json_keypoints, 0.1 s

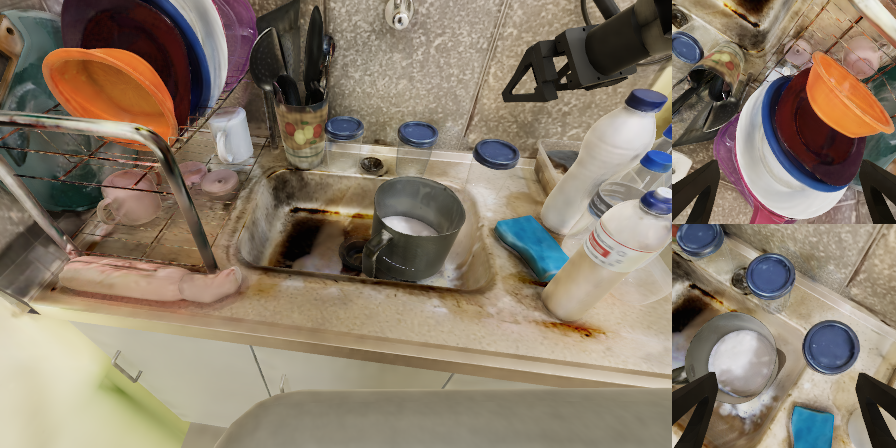R 524 -225 265, 61 29 -74, 42 -91 -1, 89. L 455 252 435, 39 2 -92, -43 89 -16, 89. Base. Camera 65 60 462, 70 -2 -72, -1 -100 1
{"right": {"points": [451.0, -259.9, 353.9, 500.7, -175.3, 265.9, 546.9, -274.2, 264.6]}, "left": {"points": [408.4, 249.1, 545.8, 431.4, 300.3, 426.5, 478.7, 203.6, 444.0]}, "base": [0.0, 0.0, 0.000]}

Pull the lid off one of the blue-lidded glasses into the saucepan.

{"right": {"points": [451.0, -259.7, 353.9, 500.6, -175.3, 265.6, 546.8, -274.2, 264.5]}, "left": {"points": [407.3, 239.0, 544.3, 427.0, 288.6, 423.6, 476.8, 192.5, 442.2]}, "base": [-0.2, 0.1, 0.000]}
